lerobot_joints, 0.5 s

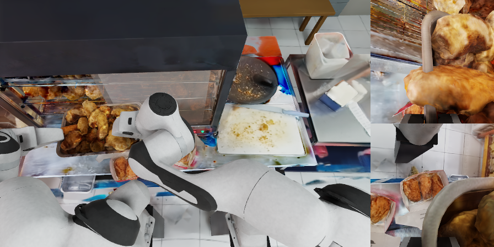R joints 20 -28 36 -140 32 134 -96, 240 171 384, 11 35 -93, 0 94 35, 10. L joints 38 -35 20 -149 -29 101 104, 253 468 370, 41 -52 -75, -5 -83 55, 11. Camera -82 33 1100, 46 -2 -89, -4 -100 1
{"right_j1.pos": 20.5, "right_j2.pos": -27.7, "right_j3.pos": 36.0, "right_j4.pos": -139.9, "right_j5.pos": 31.7, "right_j6.pos": 134.3, "right_j7.pos": -96.5, "right_grip.pos": 13, "left_j1.pos": 38.0, "left_j2.pos": -35.2, "left_j3.pos": 20.5, "left_j4.pos": -149.0, "left_j5.pos": -28.7, "left_j6.pos": 101.4, "left_j7.pos": 103.7, "left_grip.pos": 14}

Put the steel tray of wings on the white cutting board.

{"right_j1.pos": 23.4, "right_j2.pos": -41.4, "right_j3.pos": 26.2, "right_j4.pos": -145.7, "right_j5.pos": 33.5, "right_j6.pos": 124.7, "right_j7.pos": -101.4, "right_grip.pos": 0, "left_j1.pos": 38.2, "left_j2.pos": -49.4, "left_j3.pos": 14.4, "left_j4.pos": -152.5, "left_j5.pos": -31.5, "left_j6.pos": 95.4, "left_j7.pos": 91.9, "left_grip.pos": 0}
